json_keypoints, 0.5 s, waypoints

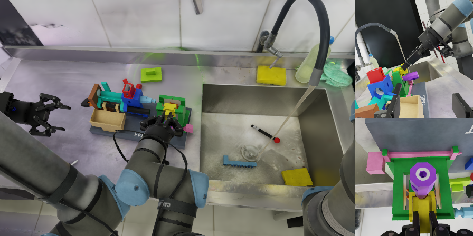R 421 99 386, 86 -10 -50, 11 99 0, 15. L 383 425 403, -7 -100 -2, -96 7 -27, 67. Camera 73 10 1020, 47 8 -88, 9 -100 -4
{"right": {"points": [317.7, 110.8, 446.6, 418.8, 81.6, 386.2, 422.6, 116.3, 386.0]}, "left": {"points": [391.1, 544.8, 404.8, 341.0, 428.2, 391.1, 424.2, 421.9, 414.2]}}

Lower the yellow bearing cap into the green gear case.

{"right": {"points": [317.8, 110.9, 443.1, 419.8, 89.1, 382.7, 422.0, 109.4, 382.7]}, "left": {"points": [390.8, 545.0, 405.1, 340.9, 428.4, 391.2, 424.0, 422.2, 414.2]}}
